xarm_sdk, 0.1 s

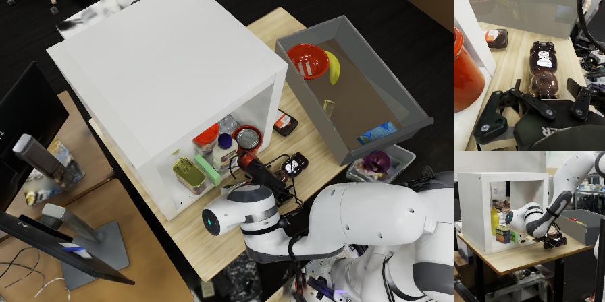R 375 9 26, 4 -83 -56, -100 -6 1, 88. Camera 172 392 1031, 34 -28 -90, -64 -76 -1
arm.set_servo_cartesian([374.9, 8.7, 25.7, 179.0, -55.8, -85.7])
arm.set_gripper_position(847)

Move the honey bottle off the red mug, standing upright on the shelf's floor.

arm.set_servo_cartesian([371.5, 9.8, 24.0, 179.0, -59.3, -87.6])
arm.set_gripper_position(850)
